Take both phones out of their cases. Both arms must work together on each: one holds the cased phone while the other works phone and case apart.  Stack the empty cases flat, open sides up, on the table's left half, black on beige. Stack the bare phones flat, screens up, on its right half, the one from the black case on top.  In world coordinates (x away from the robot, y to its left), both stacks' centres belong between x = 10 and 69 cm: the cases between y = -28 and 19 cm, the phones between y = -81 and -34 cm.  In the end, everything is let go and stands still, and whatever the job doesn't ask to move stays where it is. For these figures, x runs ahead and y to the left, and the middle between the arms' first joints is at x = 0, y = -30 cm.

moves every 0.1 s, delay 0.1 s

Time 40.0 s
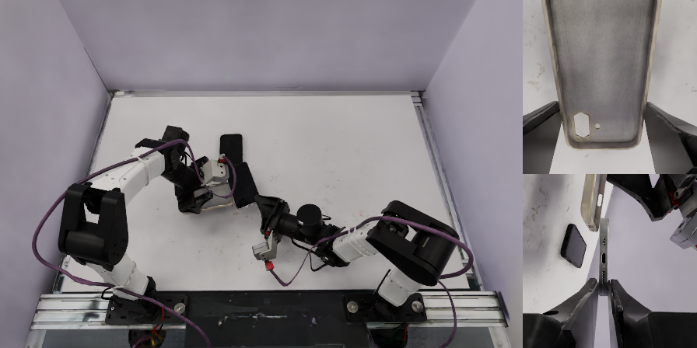C560 R495715355414524545476403507008 L456726362545589504521494402075

R524499530505531504493 L507498507504467500490
R520490526505524506493 L507498509504467501490
R516485522504518507493 L507499510504467501490
R513484519504514507493 L506500509505467501490
R510486516503512506493 L505500508505467500490
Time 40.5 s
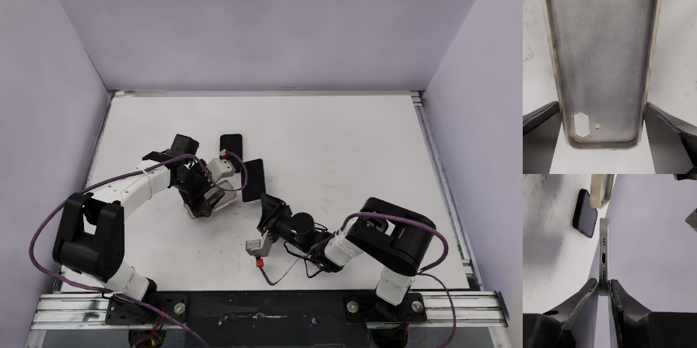C560 R499719359425525562475404509008 L459729361538591517554494416075

R509488515502511505493 L505498508505467500490
R509489514502511505493 L506497510506466500490
R508490513502509504493 L506498510506467500490
R506491510502507504493 L505500509506468500490
R504494507501505502493 L502504510504474501490
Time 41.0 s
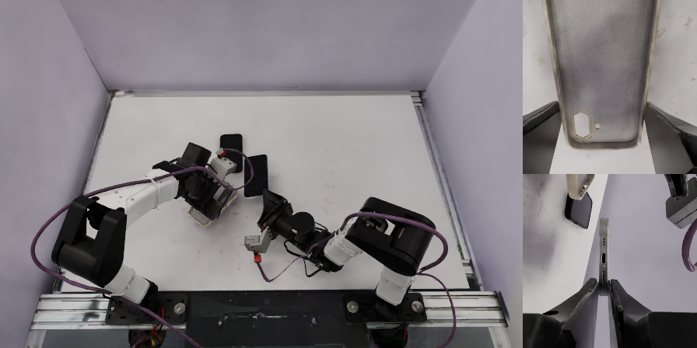C560 R500717362429521567479403509008 L462731359526593527579496439075

R504498504500503501493 L501508511502480502490
R502501503 L499512511501487502490
R501502501 L499515510500492503490
L500512511500495502490
R499502499 L501507512502497501490
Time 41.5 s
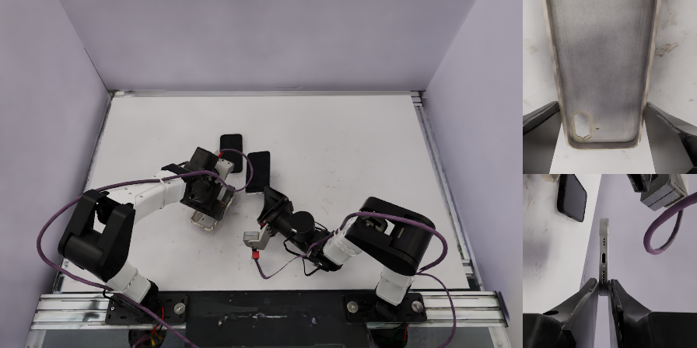C560 R501715363431519570481402509008 L462736358517595527589496455075

R499502499 L502505513503498501490
R499502499 L502503514503498501490
L503504515503498501490
L503503515503499501490
L503502515504499501490
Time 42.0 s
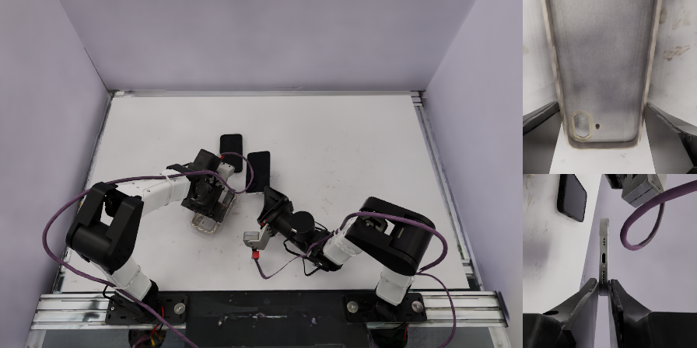C560 R501715363431519570481402509008 L462740358515596523590496456075

L502500514504499500490
L502499514505499500490
L502498514505499500490
L502498514505499500490
L502498514505499500490
L502498514505499500490
L502498513505499500490
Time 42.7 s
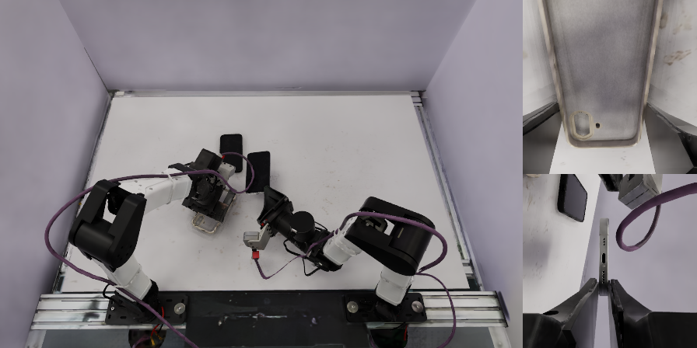C560 R501716363431519570481402509008 L462741358515596522590496456075

L501497510504499500490
L501497506
L500498503
hold
hold
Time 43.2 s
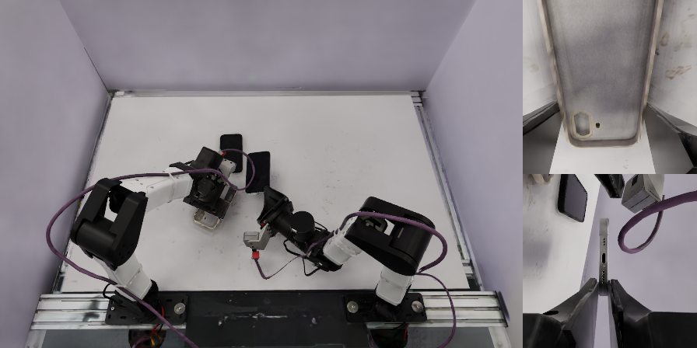C560 R501716363431519570481402509008 L463741361514595527590499457075

hold
hold
hold
hold
hold
L500500498
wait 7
L500500499500500500514
L500500499500500500511
L499500499500500500510
hold
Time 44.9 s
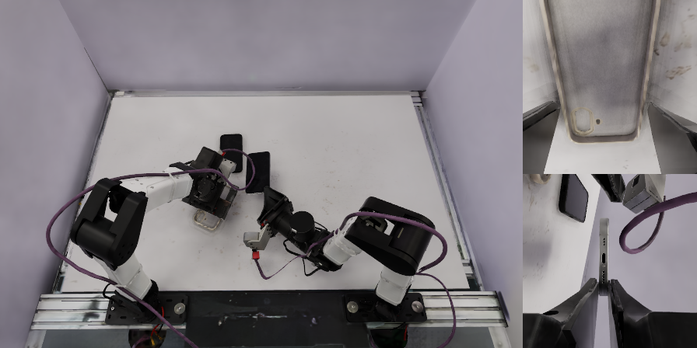C560 R501716363431520569481402509008 L463741361514595527590499457084

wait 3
L500497499
L500494499
L500485500
L500476501
L502465502
L503457504501499499500
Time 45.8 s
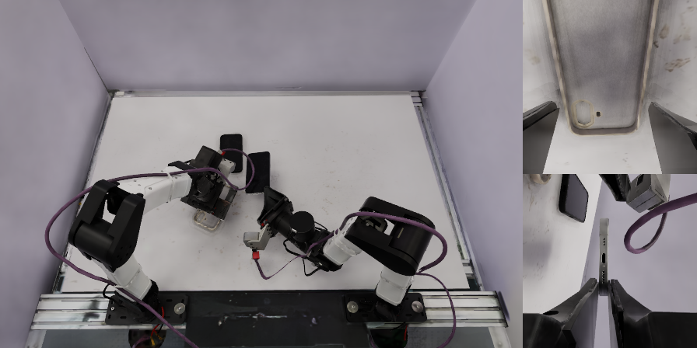C560 R501716363431520569481402509008 L462738361514596526590499457085

L505455504501497498500
L507456503501494497500
L512458505501490496500
L516458506501487494500
L525459512503484492500
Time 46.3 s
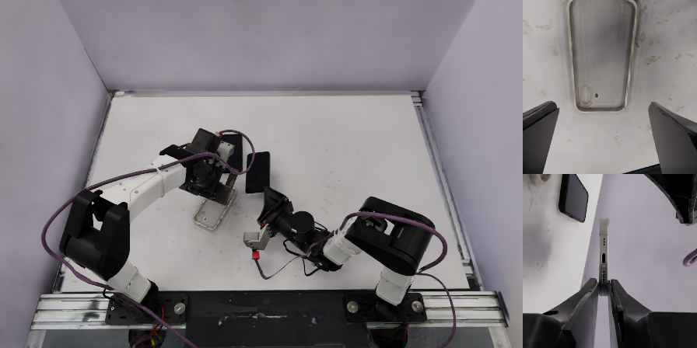C560 R501716363431520569481402509008 L465723364516594530592497461085

L530460517504481490500
L535468521504480490500
L537477524504480491500
L534489523502482493500
L532497523501483494500
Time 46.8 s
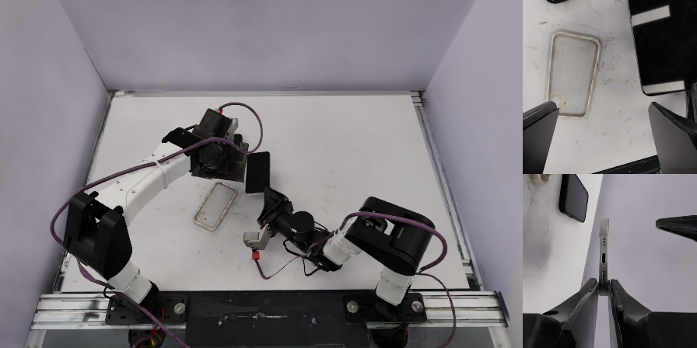C560 R501716363431520569481402509008 L478707371522589541597485479085

L529497523502484494500
L527495523504485494500
L525494522504487495500
L519496519504490496500
L517499519504492497500
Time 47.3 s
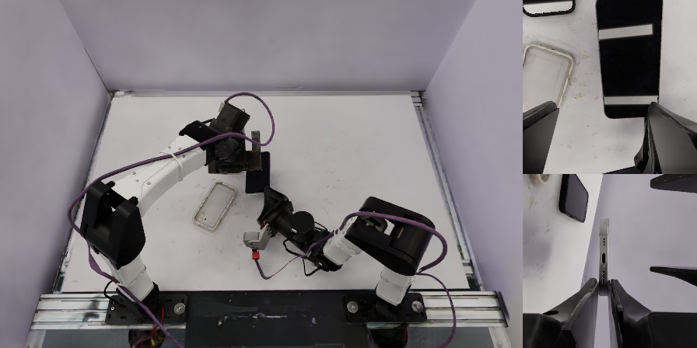C560 R501716363431520569481402509008 L488705376521587545598479495085

L514503517503493498500
L515503517503494499500
L516502518503495499500
L515502517504495499500
L512502515503496499500
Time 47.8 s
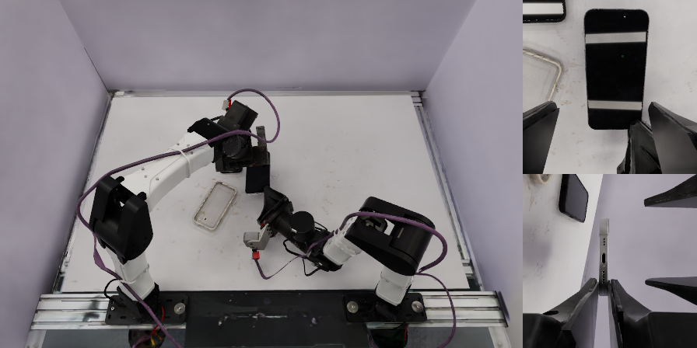C560 R501716363431520569481402509008 L492705379520586546597477501085

L509505513503496500500
L508507512502497500500
L507507511
L506505511
L506503510
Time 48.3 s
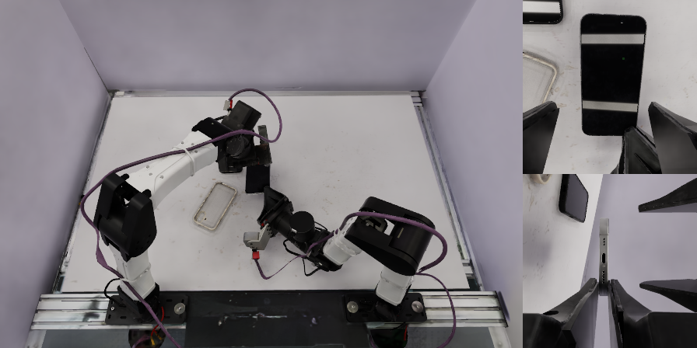C560 R501716363431520569481402509008 L493706380519586547597477504085

L506502510503499500500
L506502510503499500500
L506502510503500501500
L505502509
L504501507
L501499504
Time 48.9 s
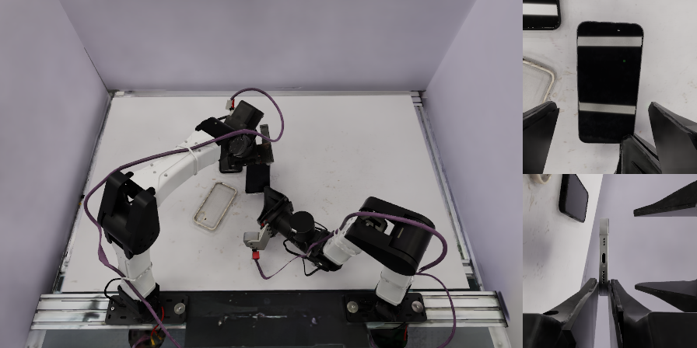C560 R501716363431520569481402509008 L494707382518586548597477504085

L500498502
hold
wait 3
L503504499500502500500
L506507500500505500500
L507514499499505501500
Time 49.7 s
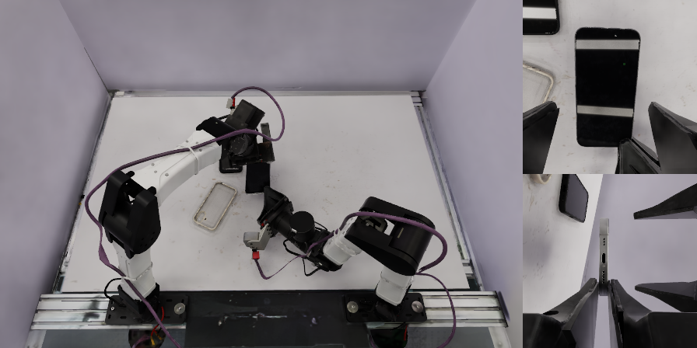C560 R501716363431520569481402509008 L495707383518585549597477504085

L507520498497504502500
L505520497496503502500
L504519496496503502500
L503516496496502501500
L503512496497502501500
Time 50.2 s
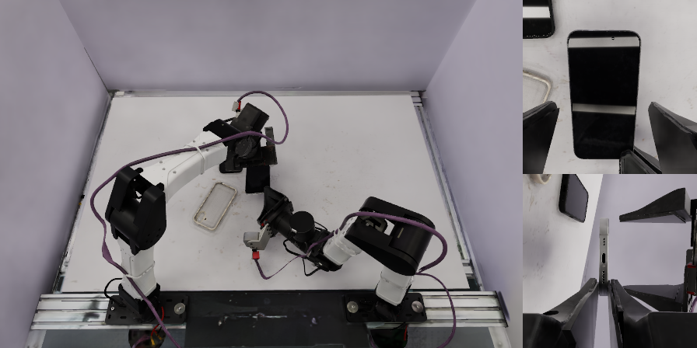C560 R501716363431520569481402509008 L496712384517586547598479501085

L503512495497502501500
L503513495497502501500
L503512495497502501500
L502513496497502501500
L502513495496502501500
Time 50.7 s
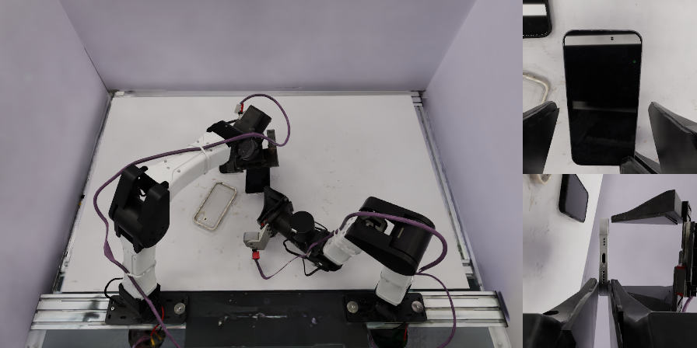C560 R501716363431520569481402509008 L497715384517587546598481501085

L501511496497501501500
L501508496497501500500
L501505496
L501504496
L501504496
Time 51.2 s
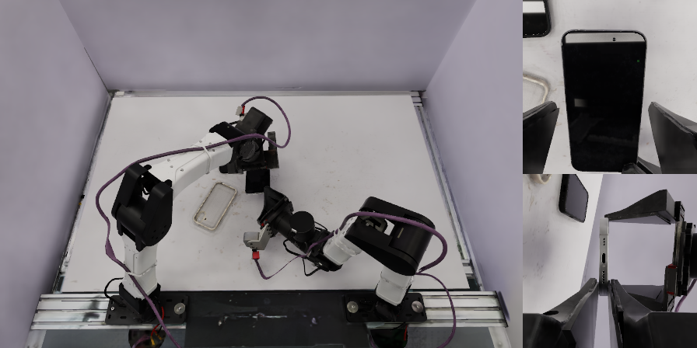C560 R501716363431520569481402509008 L497717383516588545598482501085

L501504496
L501504496
L501504496
L501504496
L500504497
L499503497
L499503498
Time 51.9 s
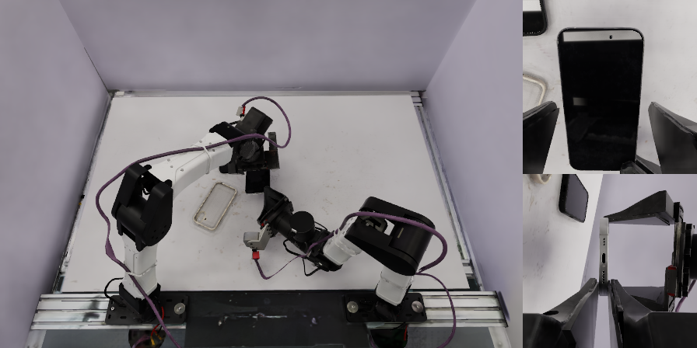C560 R501716363431520569481402509008 L498717383517588544598481500085

L499503498
L499502498
L499502499
hold
hold
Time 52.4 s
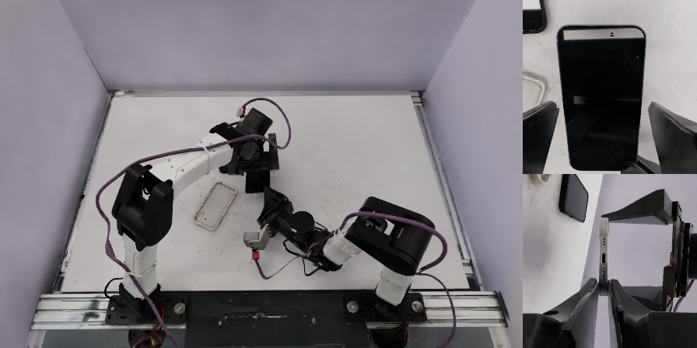C560 R501716363431520569481402509008 L498717382517589543598481500085

hold
L499500500500500500460
L499500500500500500460
L499500500500500500460
L500500500500500500460
L500500500500500500460
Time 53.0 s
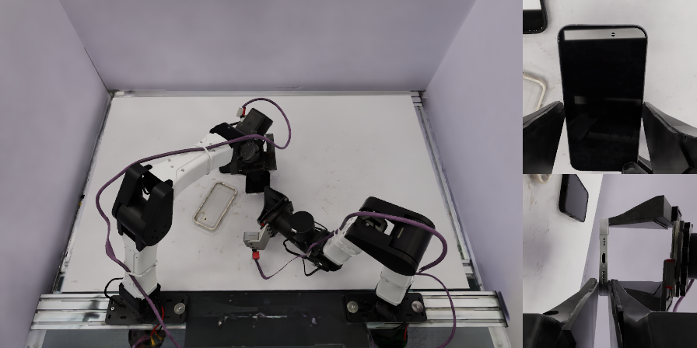C560 R501716363431520570481402509008 L498718382517589543598481500071

L500500500500500500460
R500500500500500500523
R500500500500500500523
R500500500500500500520
R501502499 L501497501
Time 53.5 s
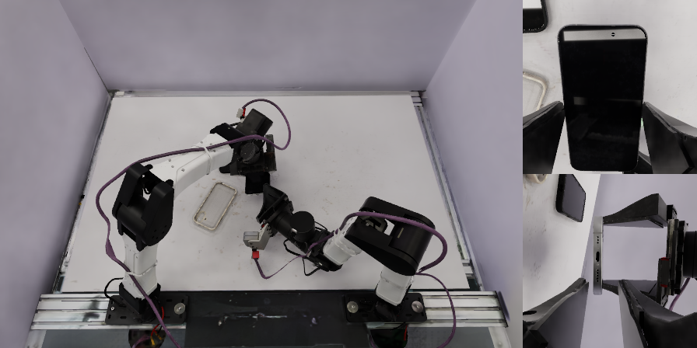C560 R501715363431519570482402508029 L497719382516589542598482500071

R501503499 L501495501
R501504499 L501495501
R501504499 L501495501
R505502495 L501495501
R510501491 L501495501
R522498483 L502496501
R534497476498502498500 L504497501
R542494477496504498500 L513504500503503502490
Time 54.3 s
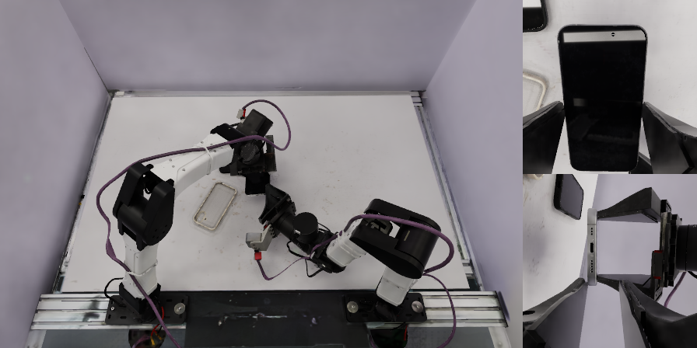C560 R504713361431518570482402507029 L497719382516589542598482500072

R544493481494507498500 L523510499504505503490
R544498486492508497500 L529514500505507504490
R548507489489510495500 L535520503506508506490
R551516491487511492500 L537521508508508507490
R554521492485512491500 L539520510509508507490
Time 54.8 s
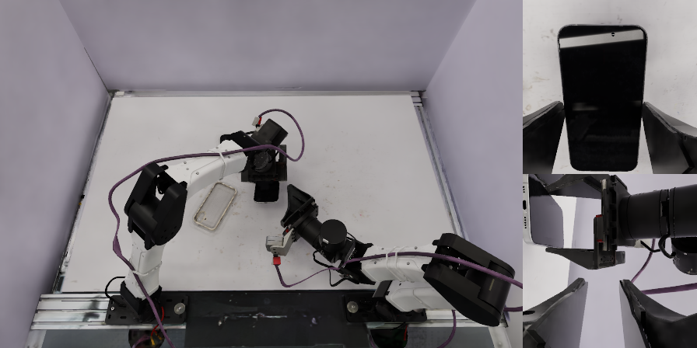C560 R516702355433512573488401506029 L505723378517590540599485492072

R540528493486509490500 L527512511509505505490
R537532493485508489500 L525511510508505504490
R534536493484507488500 L521510511508504505490
R536532494484507489500 L524511513509504505490
R532521494488507493500 L521513513508503505490
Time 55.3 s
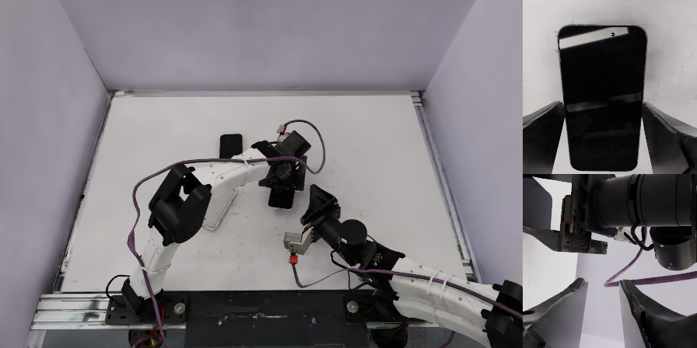C560 R532699353442520579487402515029 L518731377516589543598492480072

R522520494489504494500 L516514508506503505490
R512520495490502495500 L510511508505501504490
R507517496491501496500 L506508510505500503490
R505511498493501498500 L503506512505499503490
R502507498494500499500 L503506512504499502490
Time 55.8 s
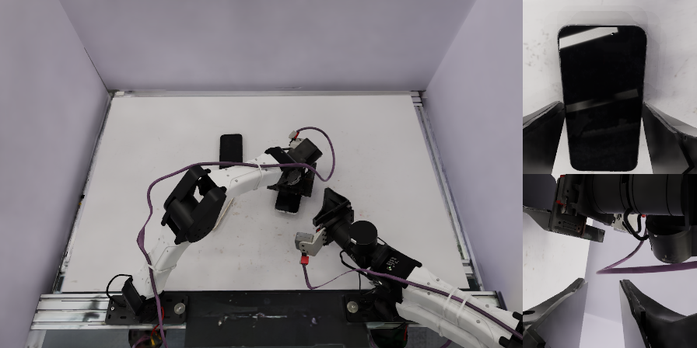C560 R540702352448528581484404522029 L523737377514589544597497476072

R501504499496500500500 L503507511504499502490
R500503499497500500500 L502507509504499502490
R499503499497500500500 L501506509504499502490
R499503499497500500500 L502505509504499502490
R499503499 L502503509504499502490
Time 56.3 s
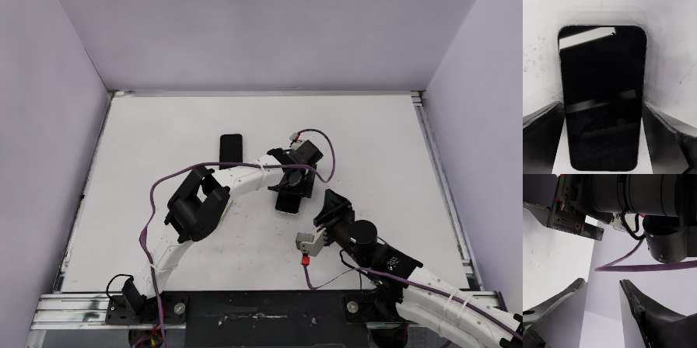C560 R540703352449530581483405524029 L523740377513589543597498476072

L501502509504499502490
L501501508504499501490
L500501508504499501490
L500501508503499501490
L500501507503499501490
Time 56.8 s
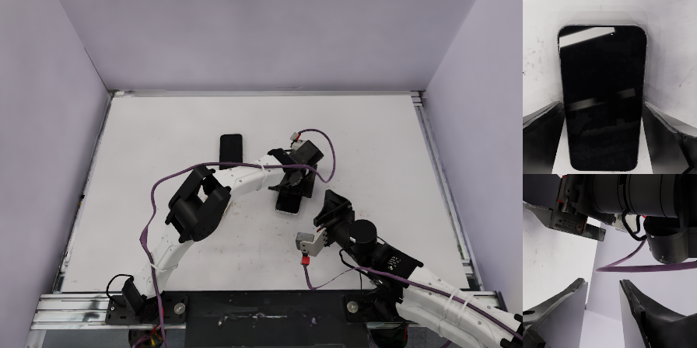C560 R540703351449531580483405526029 L523740378512589544597499476072

L500501505
L500500503
hold
hold
hold
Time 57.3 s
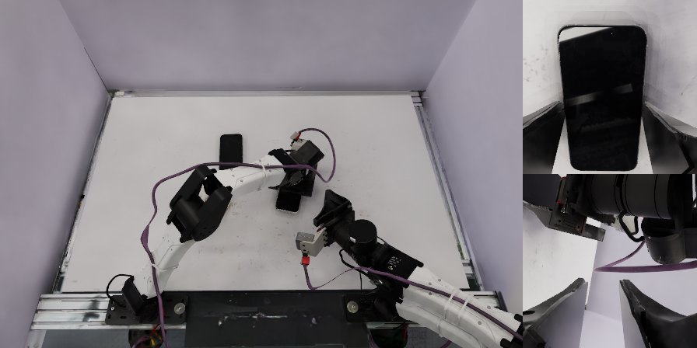C560 R540703351449531580483405526029 L523741380511588547597500476072

L500500500500500500515
L500500500500500500515
L500500500500500500514
hold
L498502498
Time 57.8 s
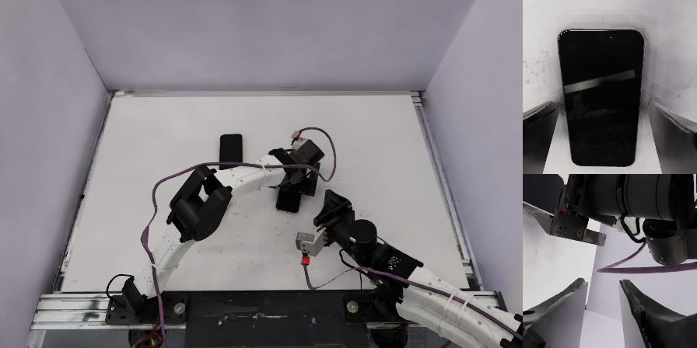C560 R540703351449531580483405526029 L524740380512587547597500477085

L498502497
L498502498
L499498498
L499495498
L499485499
L499475498
L496466499
L491462499
L480464505499498502500
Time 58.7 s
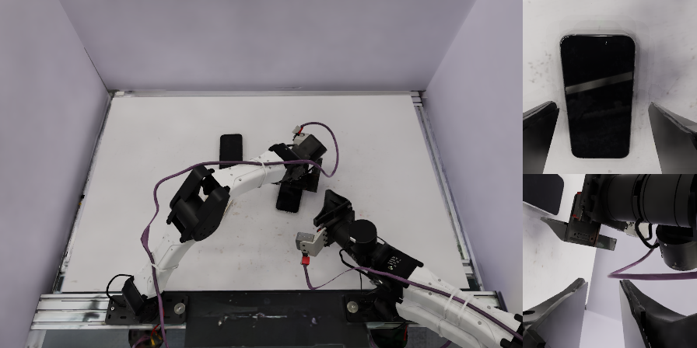C560 R540703351449531580483405526029 L525736381512587548597499477085

L472465511499497501500
L464467518500495500500
L457464527502494498500
L459464528503494497500
L459469526502495497500
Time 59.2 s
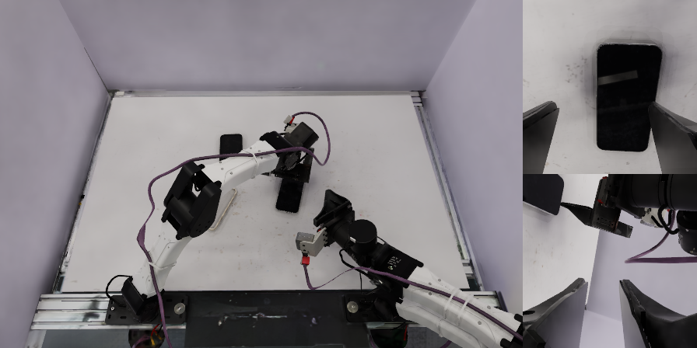C560 R540703351449531580483405526029 L516729387508587548598502481085

L461475523502495497500
L461482522501496497500
L471485514501497497500
L473483517502498496500
L473481519502498495500
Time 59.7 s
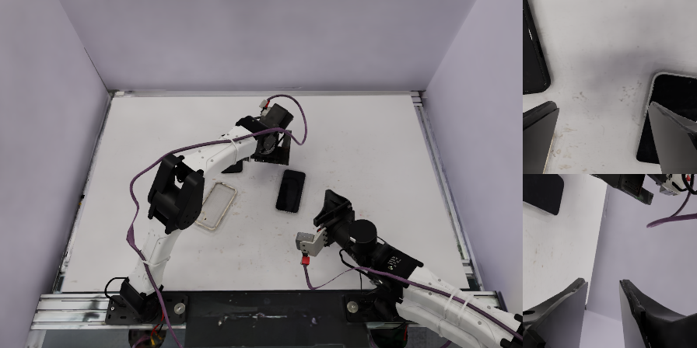C560 R540703351449531580483405526029 L502725397503586550599503489085

L468480524503497494500
L462481528503495494500
L460483530504495494500
L462484528504496494500
L465486527504497494500
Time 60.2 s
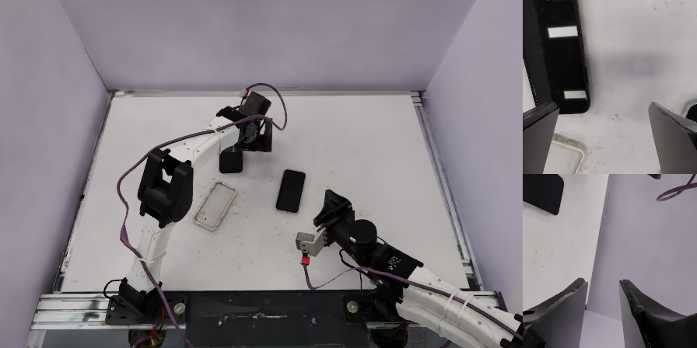C560 R540703351449531580483405526029 L489724408501585552600501496085

L468488525504497495500
L471489523503497495500
L479491518503498495500
L486497514501500496500
L492502512501500496500
